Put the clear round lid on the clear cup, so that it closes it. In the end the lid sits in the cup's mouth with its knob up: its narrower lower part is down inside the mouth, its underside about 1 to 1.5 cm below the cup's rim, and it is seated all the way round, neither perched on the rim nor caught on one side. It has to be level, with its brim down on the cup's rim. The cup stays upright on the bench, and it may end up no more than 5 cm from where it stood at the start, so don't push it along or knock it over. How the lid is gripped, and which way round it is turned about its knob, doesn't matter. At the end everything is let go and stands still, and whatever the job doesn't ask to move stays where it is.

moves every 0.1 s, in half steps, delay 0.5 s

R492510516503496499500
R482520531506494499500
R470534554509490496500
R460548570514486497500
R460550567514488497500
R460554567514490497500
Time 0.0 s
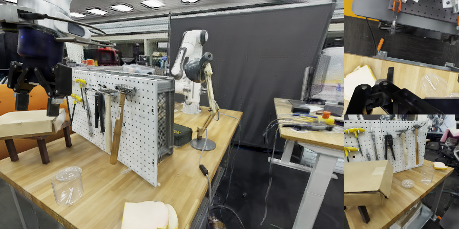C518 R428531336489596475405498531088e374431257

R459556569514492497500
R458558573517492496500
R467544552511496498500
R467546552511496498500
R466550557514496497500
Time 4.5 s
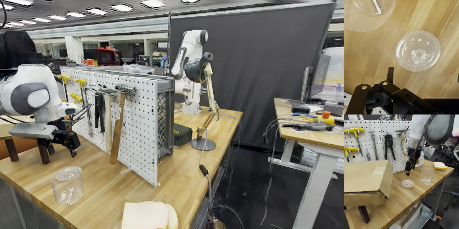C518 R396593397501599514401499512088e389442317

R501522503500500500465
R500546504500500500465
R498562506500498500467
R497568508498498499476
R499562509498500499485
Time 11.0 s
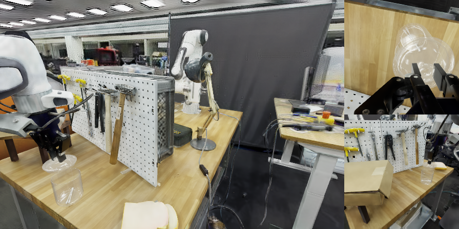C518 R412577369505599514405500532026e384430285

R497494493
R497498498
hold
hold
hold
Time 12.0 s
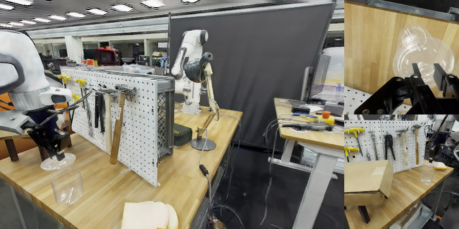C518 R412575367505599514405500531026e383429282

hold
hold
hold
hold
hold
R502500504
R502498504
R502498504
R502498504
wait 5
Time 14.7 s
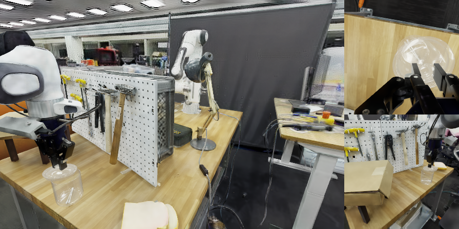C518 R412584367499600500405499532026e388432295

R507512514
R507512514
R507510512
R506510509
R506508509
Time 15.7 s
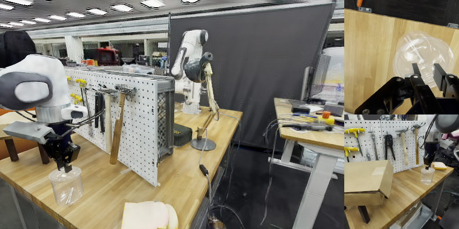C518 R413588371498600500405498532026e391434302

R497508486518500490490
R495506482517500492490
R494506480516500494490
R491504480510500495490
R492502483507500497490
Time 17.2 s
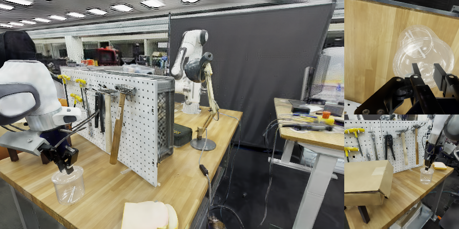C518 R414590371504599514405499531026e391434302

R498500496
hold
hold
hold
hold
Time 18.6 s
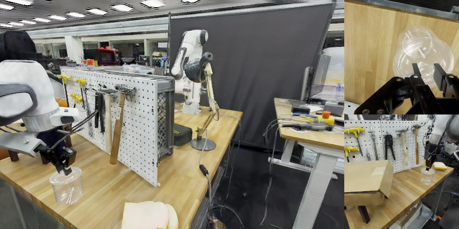C518 R413590369504599514405499532033e391434301

R491426473501500498514
R482418450503500499526
R476418433503500499517
R475434439503500499529
R478450453503498499523
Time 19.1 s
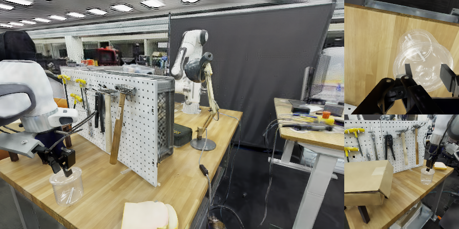C518 R413589368504599513405500532048e389433298

R482464469504498500514
R485476479503498502506
R486480484
R488484490
R489486495
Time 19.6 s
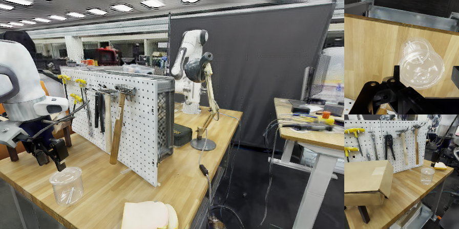C518 R411578359505599512406501533083e383429282

R490486501
R491488504
R491490506
R491490506
R492490509
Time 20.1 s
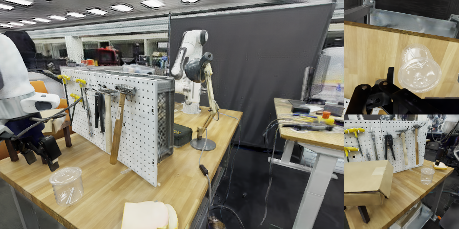C518 R410576355505599512406501533088e380429274

R493492507
R496494507
R498496503
hold
hold
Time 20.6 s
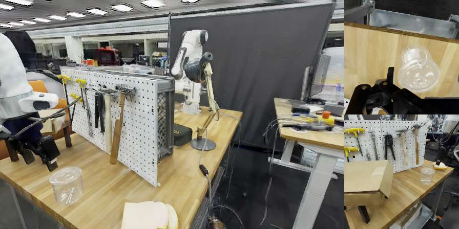C518 R409576355505599513406500533088e379429273

hold
hold
hold
hold
hold
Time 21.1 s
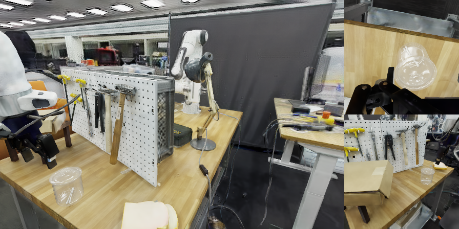C518 R408575356504599514405499532088e379429271

hold
hold
hold
hold
hold
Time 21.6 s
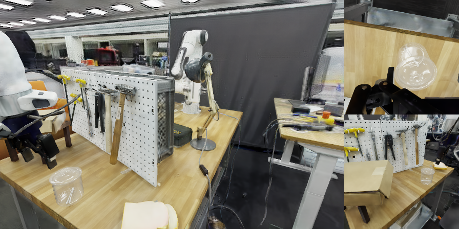C518 R408575356504599514405499532088e379429271

hold
hold
hold
hold
hold
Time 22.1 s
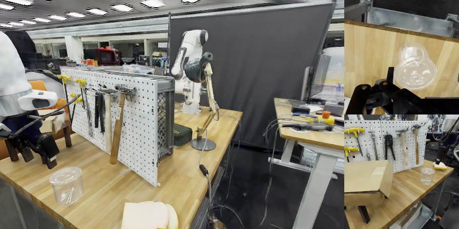C518 R408575356504599514405499532088e379429271

done
